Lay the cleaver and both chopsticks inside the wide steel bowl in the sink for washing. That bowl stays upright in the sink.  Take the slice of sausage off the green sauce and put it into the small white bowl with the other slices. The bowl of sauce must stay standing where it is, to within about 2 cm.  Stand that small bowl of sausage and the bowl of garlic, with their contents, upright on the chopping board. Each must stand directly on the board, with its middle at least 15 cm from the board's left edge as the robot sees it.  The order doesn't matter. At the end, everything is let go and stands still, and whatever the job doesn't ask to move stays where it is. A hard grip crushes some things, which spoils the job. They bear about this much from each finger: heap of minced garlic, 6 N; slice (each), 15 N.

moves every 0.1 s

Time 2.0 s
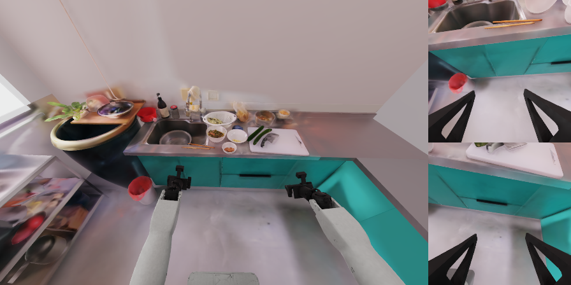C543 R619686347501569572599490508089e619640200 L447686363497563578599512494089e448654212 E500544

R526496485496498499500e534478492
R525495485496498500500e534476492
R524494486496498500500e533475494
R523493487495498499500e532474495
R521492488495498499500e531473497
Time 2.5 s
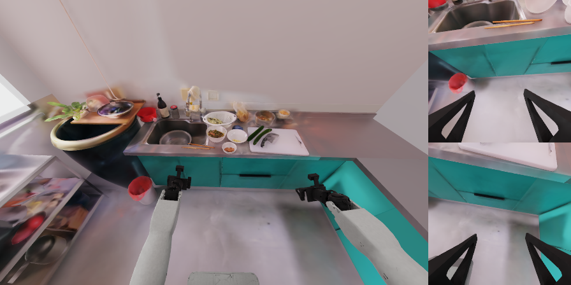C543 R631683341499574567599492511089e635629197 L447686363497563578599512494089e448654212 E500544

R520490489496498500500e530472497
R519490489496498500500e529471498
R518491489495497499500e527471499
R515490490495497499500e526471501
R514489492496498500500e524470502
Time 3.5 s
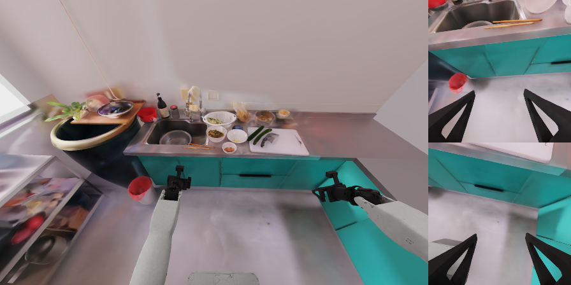C543 R645672334493582557598497517089e658601198 L447686363497563578599512494089e448654212 E500544

R504490495496498500500e515475506
R504491496496498500500e513476506
R503492496497498500500e511478506
R502493497497498500500e510479506
R501494496497498500500e509481506
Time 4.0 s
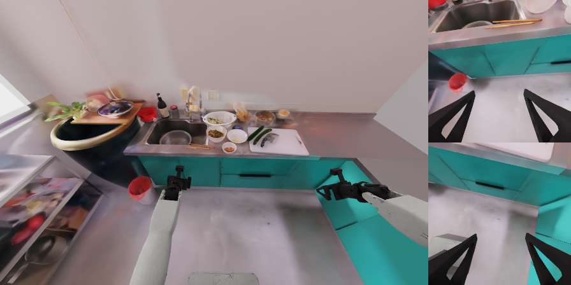C543 R647667333491585553598499519089e664591201 L447686363497563578599512494089e448654212 E500544

R501494497497498500500e507484506
R500497497497499500500e506486505
R499497498e505489504
R500497498498499500500e504491503
R498500496e502494502
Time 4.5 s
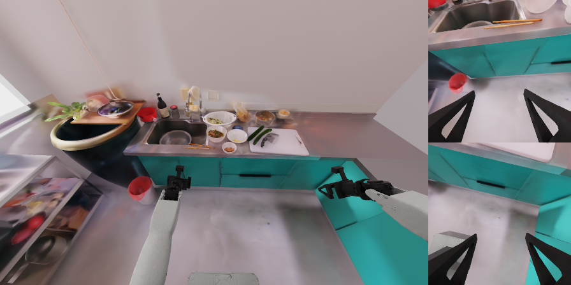C543 R647665333490586550598500521089e667585203 L447686363497563578599512494089e448654212 E500544

R499501497e501496501
R499501498e501498500
R499501498
R499501498
R499501498
R498501499
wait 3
L505499502e500500501
L519496506501502498500e501500505
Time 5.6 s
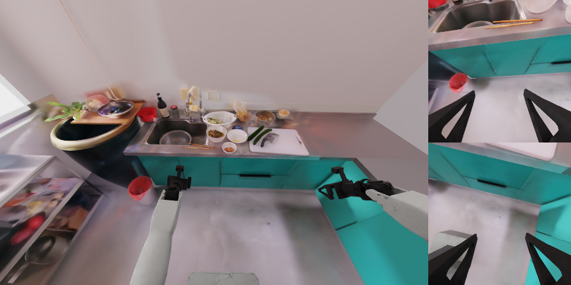C543 R647665332489586549598500521089e667584203 L448686363497563578599512494089e449654213 E500544

L541491511501504495500e503500510
L560485516501506493500e504500517
L575481518501508492500e505499522
L586477517501509492500e505499526
L595476511500510491500e505498528
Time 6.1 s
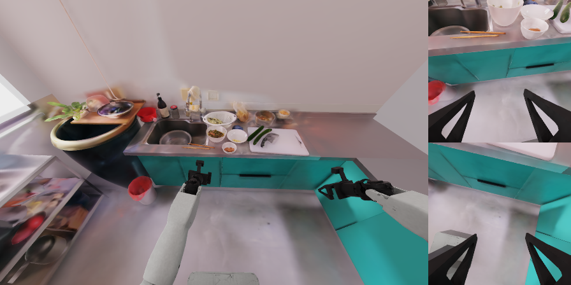C543 R647665332489586549598500521089e667584203 L480681368513562577599500483089e451654219 E500544

L601475504499512491500e505497529
L601476496498513493500e505496531
L598479488497513495500e505495531
L595482479496514496500e504494531
L587486472496514498500e504494530
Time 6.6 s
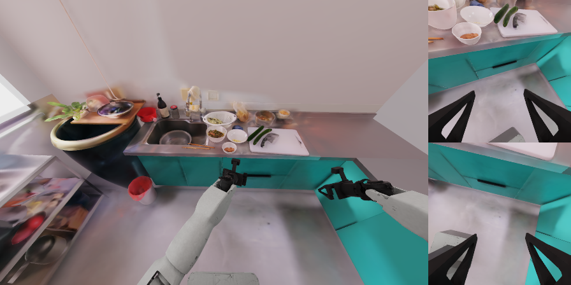C543 R647665332489586549598500521089e667584203 L534672360539563567591486461089e454653233 E500544

L577490467496513500500e503493528
L565495465495512502500e502493526
L553499465495512503500e501493524
L541501468496510503500e500493521
L530502474497508503500e500494517
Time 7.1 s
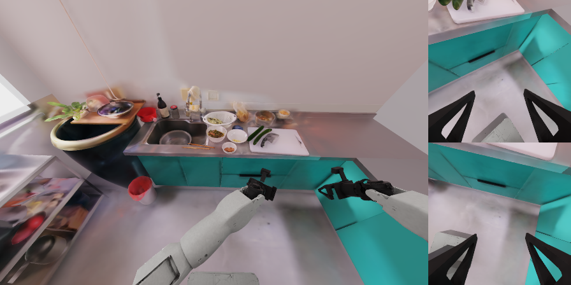C543 R647665332489586549598500521089e667584203 L569672337552571549579482442089e456650245 E500544

L520503481498506503500e500495513
L509502490499503503500e499497508
L501500498e499498504
L499499502
L498500502
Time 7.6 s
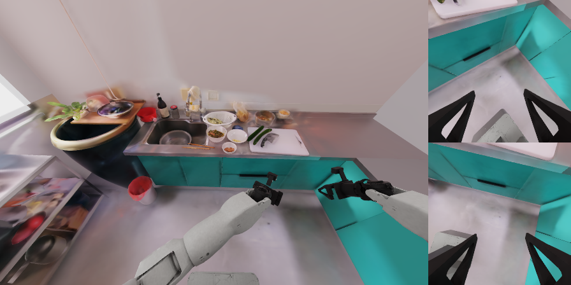C543 R647665332489586549598500521089e667584203 L573672332551573545577484439089e456649249 E500544

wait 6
B505501498
B510501497
B515502497
B518503496
B520503496
B520503496
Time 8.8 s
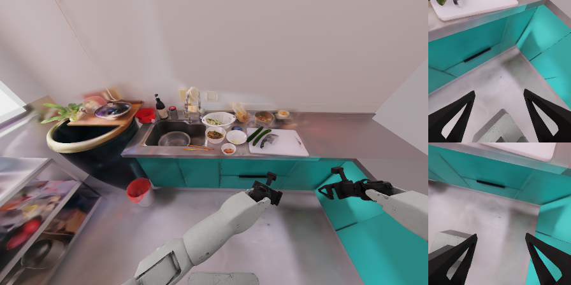C543 R649663334490586549598500520089e668581205 L575670335552573545577484438089e457646252 E500544

B520503496
B520503496
B520503496
B520504496
B520504496
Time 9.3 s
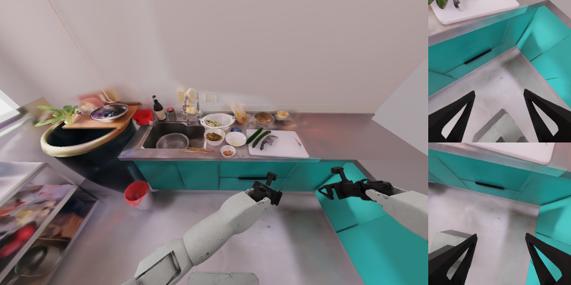C544 R650667333489586549598500522089e672586204 L576675333551573546578484439089e460651248 E500544

B520504496
B520503496
B520503496
B520503496
B520503496
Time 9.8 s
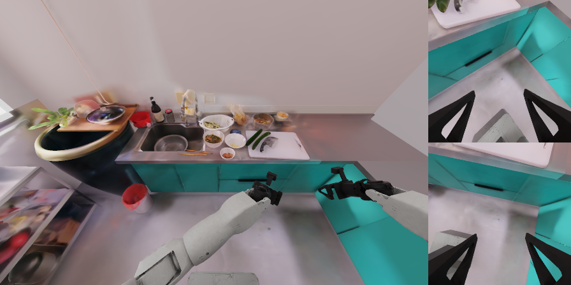C544 R649665330489586549598500522089e671584202 L575673331551573546578484439089e459649246 E500544

B520503496
B520503496
B520504496
B520504496
B520504496
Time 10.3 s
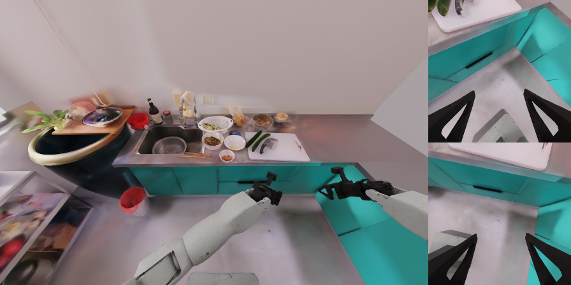C543 R650662337488586549597500523089e673580209 L576669337551573546578484440089e460645250 E500544

B520503496
B519503496
B519503496
B519503496
B520504496
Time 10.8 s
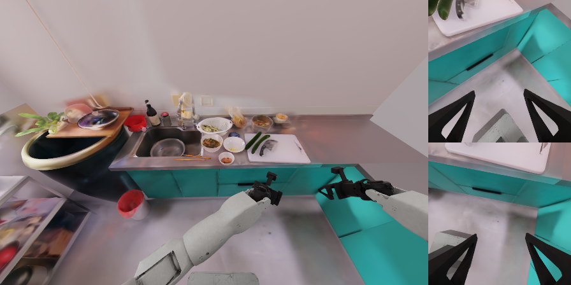C544 R646667333490586549598500519089e663585203 L572674335552573544576484437089e453650253 E500544

B520504496
B520504496
B520503496
B520503496
B520503496
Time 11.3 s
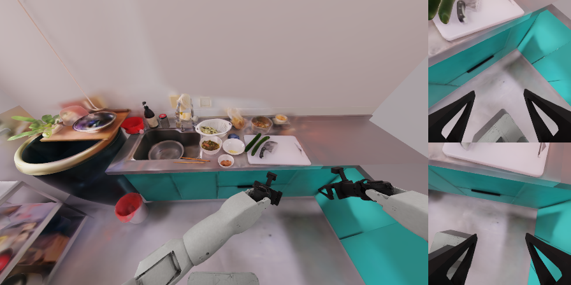C544 R648665334489586549598500522089e669583205 L574672334551573546578484439089e457648249 E500544

B520503496
B520504496
B520504496
B520504496
B520503496
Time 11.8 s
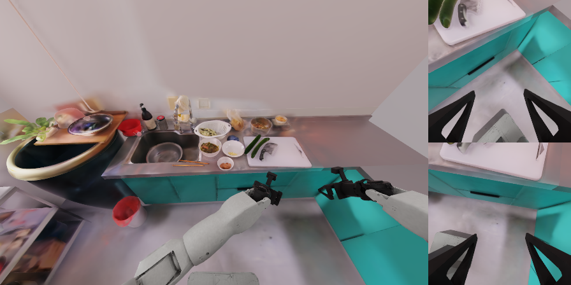C544 R649664333489586549598500522089e671583205 L575672333551573546578484439089e459648248 E500544

B520503496
B520503496
B520503496
B520504496
B520504496
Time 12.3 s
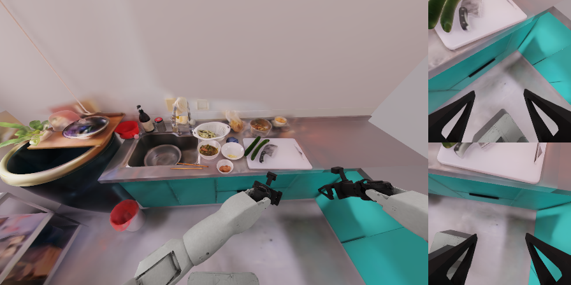C544 R643666333489586549597500522089e665585205 L569673333551573546578484440089e453649247 E500544

B519504496
B519503496
B519503496
B520503496
B520503496
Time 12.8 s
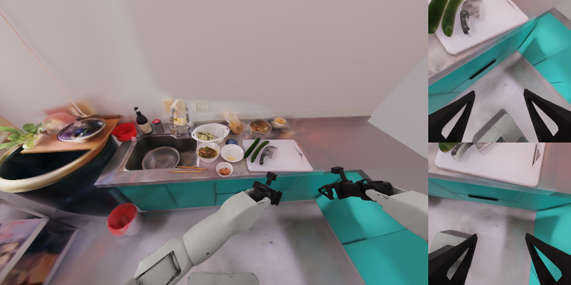C544 R649662331489586549598500521089e670581202 L575670331551573546578484439089e458646246 E500544

B520504496
B520504496
B520504496
B520503496
B520503496
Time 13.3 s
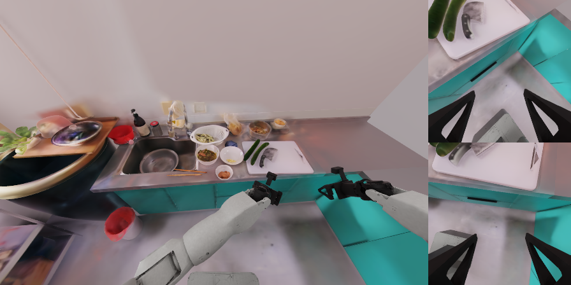C544 R650669333489586549598500522089e671588204 L576677333551573546578484439089e459653248 E500544

B520503496
B520503496
B520504496
B520504496
B520504496
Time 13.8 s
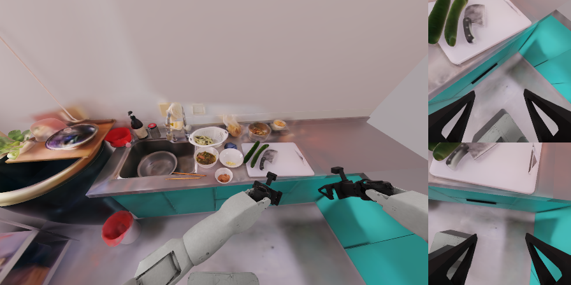C545 R648665333489586549598500522089e670584204 L574673333551573546578484439089e458649247 E500544

B520503496
B520503496
B519503496
B519503496
B519503496
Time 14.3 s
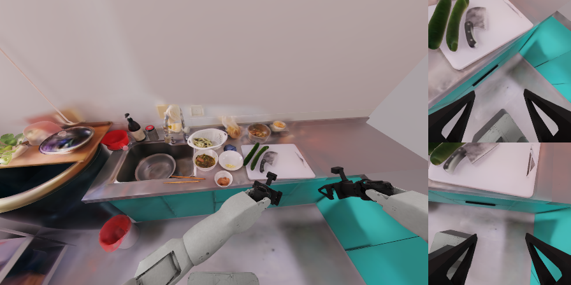C543 R648665332489586549598500521089e668583203 L574672333551573545577484439089e456648249 E500544

B520503496
B520503496
B520504496
B520504496
B520504496
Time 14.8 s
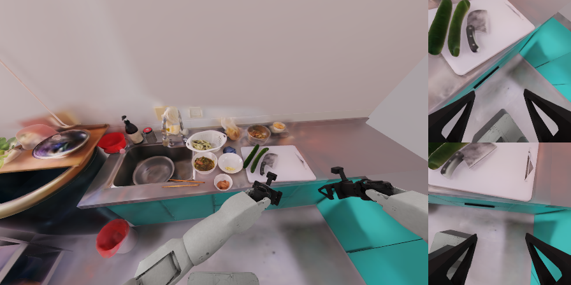C544 R648665333489586549598500522089e670584204 L574673333551573546578484439089e458649248 E500544

B520503496
B520503496
B520503496
B520503496
B520503496
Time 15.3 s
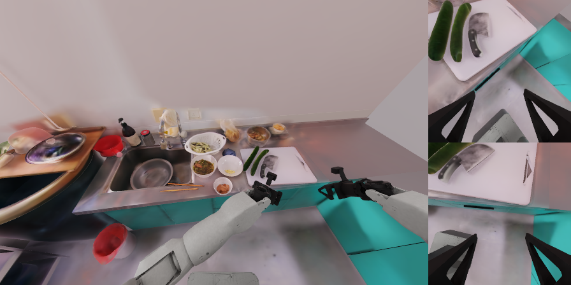C545 R649665332489586549598500522089e670583203 L575672332551573546578484439089e458648247 E500544

B520503496
B520503496
B520503496
B520503496
B520503496
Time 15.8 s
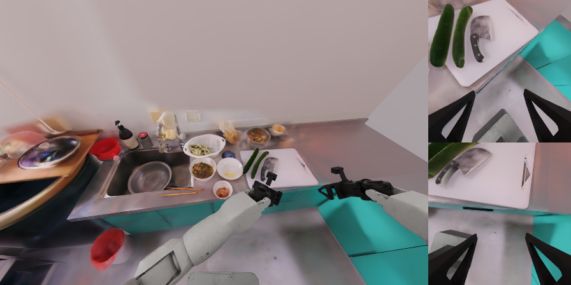C544 R649665335489586549598500522089e670583207 L575672336551573546578484439089e458648251 E500544

B519503496
B519502496
B519502496
B520502496
B520502496
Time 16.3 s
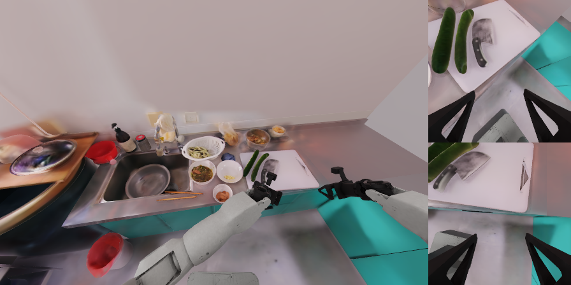C544 R650665333489586549598500522089e671584205 L576672334551573546578484439089e459649249 E500544

B520502496
B520502496
B520502496
B520502496
B520502496
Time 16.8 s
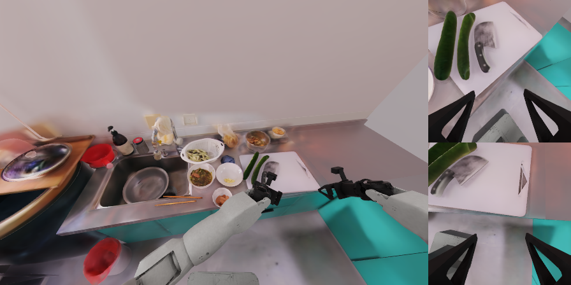C543 R650660341489586549597500522089e672578213 L575667341551573546578484440089e459643255 E500544

B520502496
B520502496
B520502496
B520502496
B520502496
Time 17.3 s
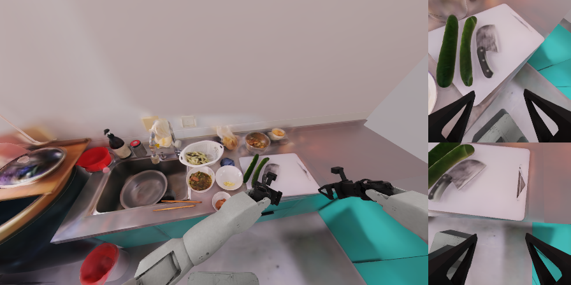C544 R648662334489586549598500521089e669580205 L574669334551573545577484439089e457645250 E500544

B520502496
B520502496
B520501496
B520501496
B520501496
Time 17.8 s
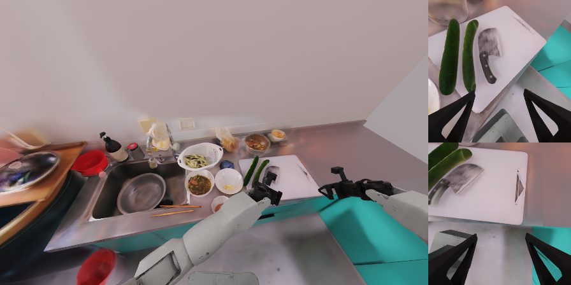C543 R645662333489586549598500521089e665581205 L571670335551573545577484438089e453646251 E500544

B520502496
B520502496
B520502496
B520502496
B520502496
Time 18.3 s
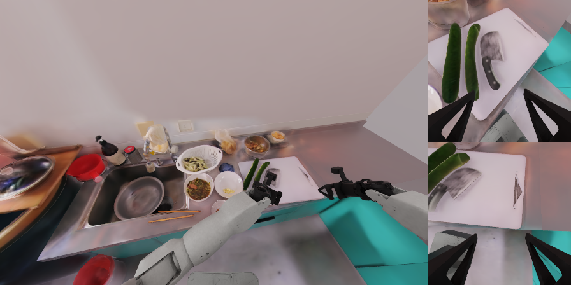C544 R645670332489586549598500522089e667588203 L571677332551573546578484439089e455653247 E500544

B520502496
B520502496
B520502496
B520502496
B520502496
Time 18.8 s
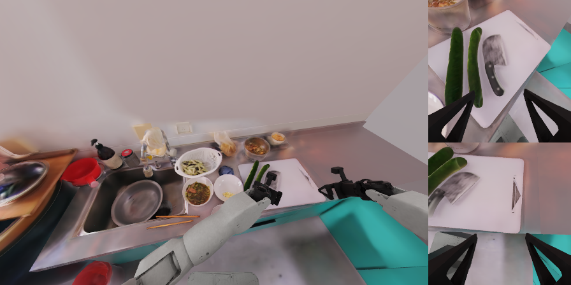C544 R649665333489586549598500521089e670583205 L575672334551573545577484439089e458648249 E500544

B516501497
B511500498
B506500499
hold
hold
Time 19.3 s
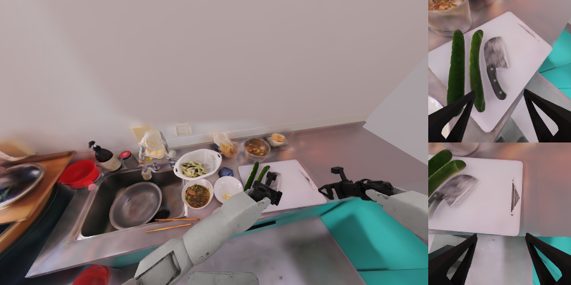C543 R650664332490586549598500520089e668582203 L576671333552573545577484438089e458647251 E500544

hold
L503505507498498501490
L505512514496496502490
L507514518495495502478e513493518
L511509514496496501483e510491523
L508505515498496501492
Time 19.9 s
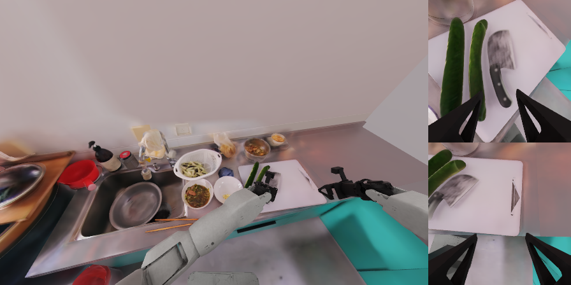C543 R650664332490586549598500520089e668582203 L577678339545578543581483444061e461645256 E500544

L505504515498496501500
L506505509497498500500e505493515
L506503503e497492517
L503500506500499500493
L498501511500497501493
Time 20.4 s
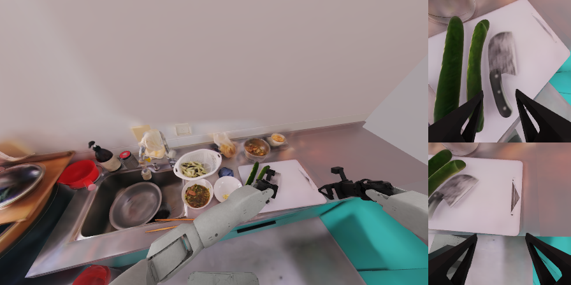C543 R650664332490586549598500520089e668582203 L579681343543580542583482448056e464643261 E500544

L500504508
L503504505498499501500e499493514
L506501505e500491517
L504497507500499500500
L499497508
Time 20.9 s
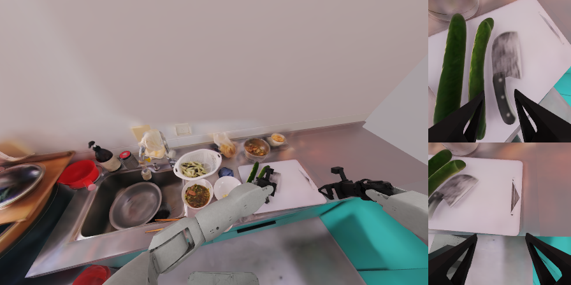C543 R650664332490586549598500520089e668582203 L579682345541581541585482450054e465641265 E500544

Le498498503
Le497498503
hold
hold
hold
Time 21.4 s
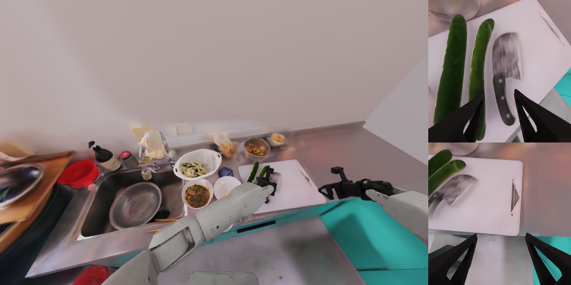C543 R650664332490586549598500520089e668582203 L580682345541581541585482450054e465640266 E500544

hold
hold
L503508497
L505517496
L506522495
L505521496
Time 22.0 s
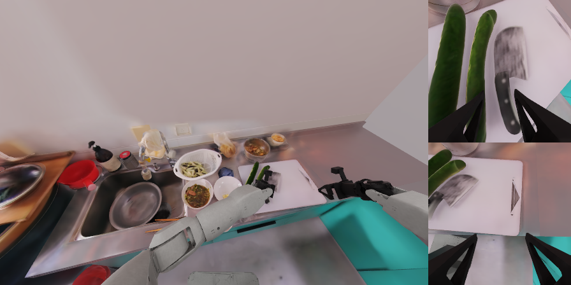C543 R650664332490586549598500520089e668582203 L579689346540581542586483451054e465640266 E500544

L507517496e502497504
L507518496e502497505
L503511498500500500460
L499502502500499500460
L499500501500499501460
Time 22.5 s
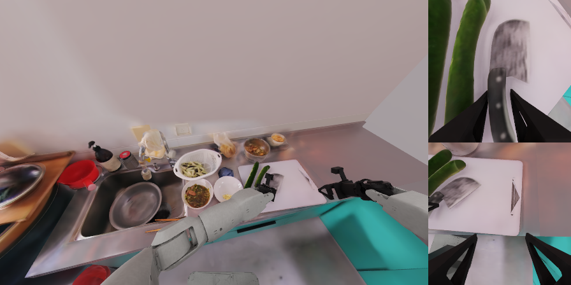C543 R650664332490586549598500520089e668582203 L582694343541581542585482451039e466640267 E500544

L501500500500500500462
L500500500500500500462
L499500500500500500462
L500493500
L501485500
L501473500
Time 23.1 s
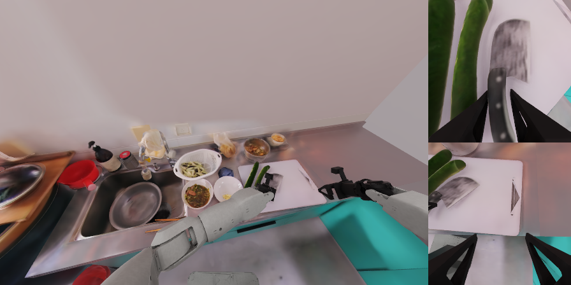C543 R650664332490586549598500520089e668582203 L581693343539582541586484451039e466640267 E500544

L503462501
L504460502e495494510
L507462501e497493512
L506474503
L504486504
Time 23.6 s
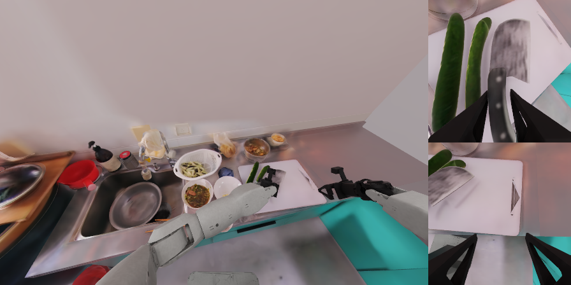C543 R650664332490586549598500520089e668582203 L581681343540582541586483451039e464638269 E500544

L503492503
L503494502
L503494502
L503494502
L502494502
L502496501
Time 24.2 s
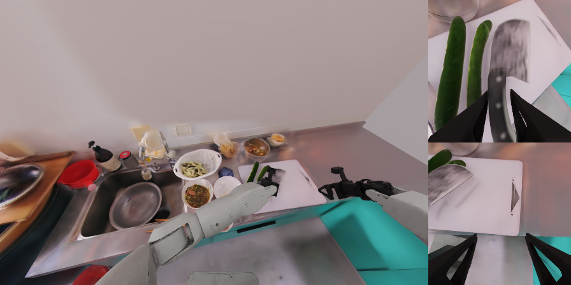C543 R650664332490586549598500520089e668582203 L581680343540582541586483451039e464638269 E500544

L501498501
hold
hold
L490497496501500500490
L478494492502500501490
L468494489503501501490
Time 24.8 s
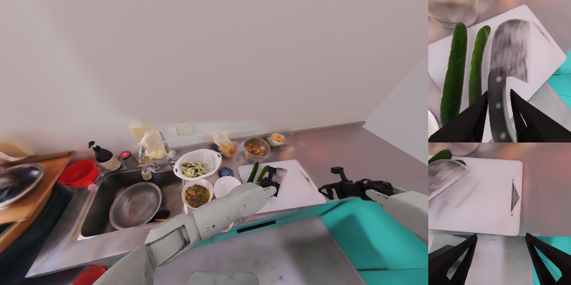C543 R650664332490586549598500520089e668582203 L579675341542580543584482450039e459639269 E500544

L460499488503501502490e457500495
L457500488503500502490e454498495
L471500493
L472498495502500501490
L472493490503501500490
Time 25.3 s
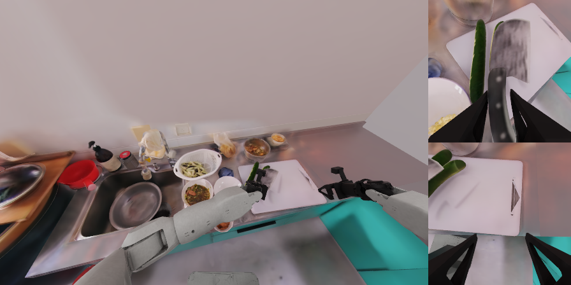C543 R650664332490586549598500520089e668582203 L563673338541578547584486448039e442638267 E500544

L465493485503501500490
L469500490
L467502492502499502490e467492495
L466497490503500501490e463490494
L464491488503502500490
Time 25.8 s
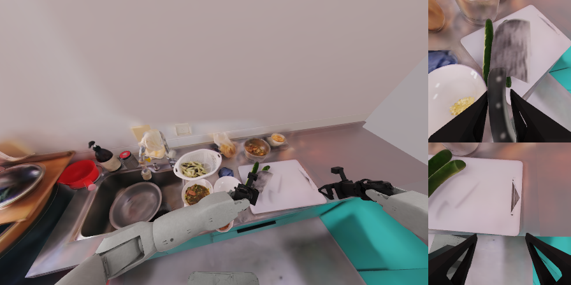C543 R650664332490586549598500520089e668582203 L550671333542576549583488446039e428636264 E500544

L471495495
L468500495503499502490
L466499490503500501490
L464496484
L470500489501500501490
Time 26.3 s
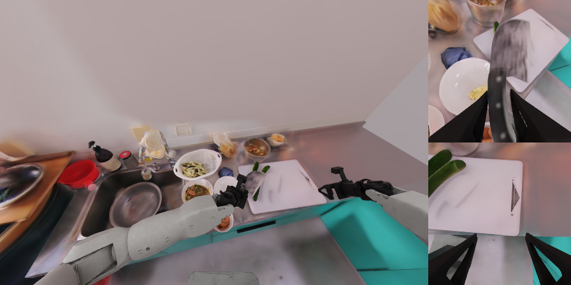C543 R650664332490586549598500520089e668582203 L534666329544574552582490444039e411630259 E500544

L467502493
L466499491502500501490
L463496488
L468500492
L466502494501499502490
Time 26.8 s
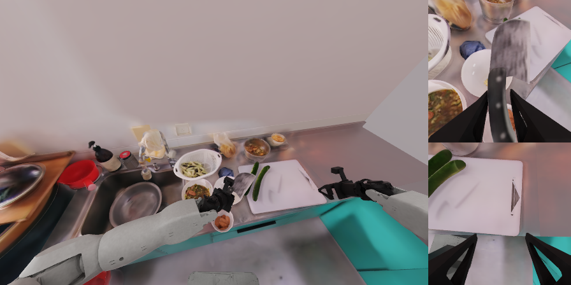C543 R650664332490586549598500520089e668582203 L519665326543573554583493444039e396623253 E500544

L466501491
L463499488501500500490
L467502492
L465503494
L465502492500500501490
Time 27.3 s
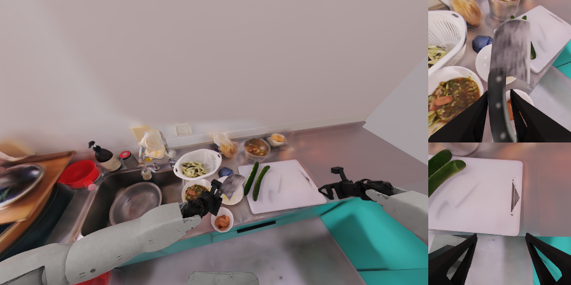C543 R650664332490586549598500520089e668582203 L505664322544571554582492443039e384614246 E500544

L462501489
L466503493
L466503494
L466502492
L462501489500501501490
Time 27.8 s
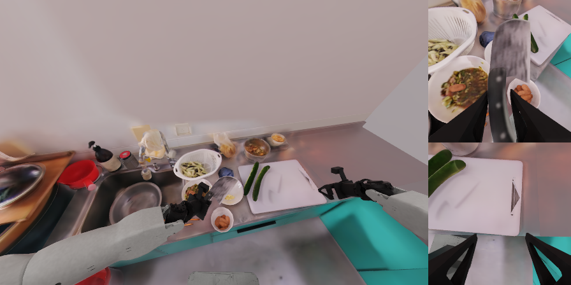C543 R650664332490586549598500520089e668582203 L491663318546571554581492442039e373602239 E500544

L465504493
L465504495
L466501492
L461501489
L465504493
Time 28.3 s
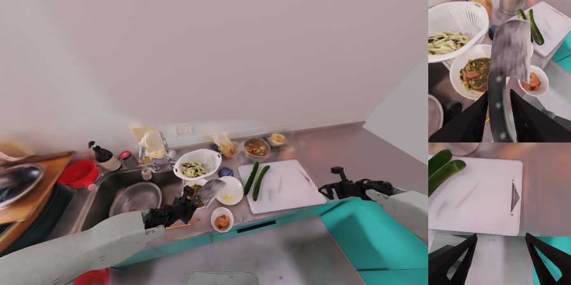C543 R650664332490586549598500520089e668582203 L475664315544572554581493442039e364588232 E500544

L465504494499499502490
L466502492
L461501490499500501490
L463503493500499504490
L465503493
